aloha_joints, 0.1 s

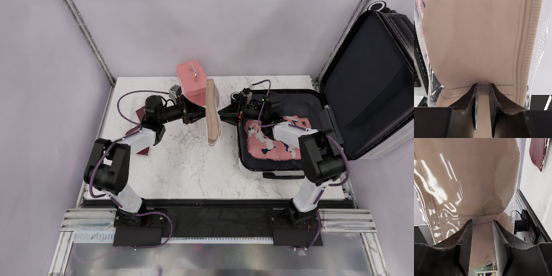R joints 18 102 57 39 -58 88, 347 -17 241, 23 97 -3, -6 -2 -100, 28. L joints -16 94 50 43 53 -89, 346 44 261, 36 -93 -1, 1 0 100, 13. Camera -171 15 960, 50 2 -87, 1 -100 -2
[-0.276, 1.645, 0.877, 0.743, 0.924, -1.551, 0.16, 0.310, 1.784, 0.987, 0.689, -1.008, 1.534, 0.33]

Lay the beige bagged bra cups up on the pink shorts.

[-0.276, 1.645, 0.877, 0.743, 0.924, -1.551, 0.00, 0.333, 1.796, 1.036, 0.707, -0.968, 1.543, 0.32]
